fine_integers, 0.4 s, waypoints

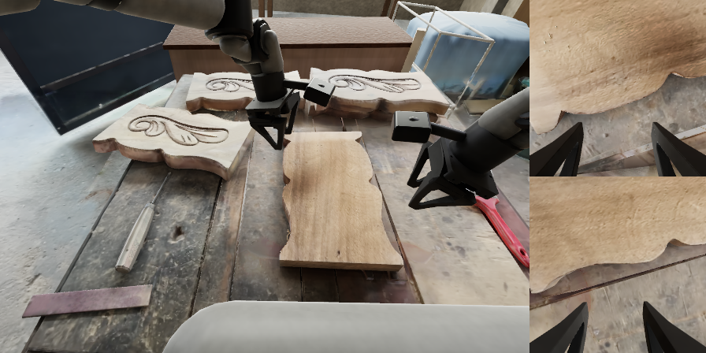R 333 -180 94, 10 31 -94, 95 -30 0, 44. L 485 26 82, -12 -25 -96, -92 38 1, 53. Base. Camera 63 57 407, 69 1 -72, 2 -100 1
33293,-18017,9355,-23512,-17311,-3982,4384,48508,2606,8162,16111,-24057,2137,5304,0,0,0

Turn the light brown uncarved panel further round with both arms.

43904,-18997,9072,-19549,-21551,-3020,4495,38070,3753,7768,20605,-20420,3166,5505,0,0,-4
